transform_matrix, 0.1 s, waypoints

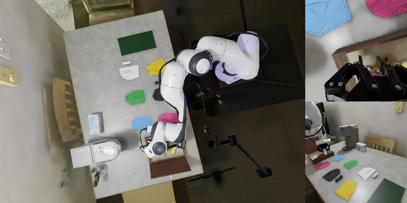R 570 357 51, 0 -1 -100, -94 35 0, 40. Camera 574 223 1414, -2 -10 -99, -97 23 0
matrix: -0.351 -0.936 -0.004 0.570 -0.936 0.351 -0.010 0.357 0.010 0.001 -1.000 0.051; gripper: 0.040

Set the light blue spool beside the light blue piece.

matrix: -0.364 -0.931 -0.003 0.572 -0.931 0.364 0.005 0.363 -0.003 0.005 -1.000 0.027
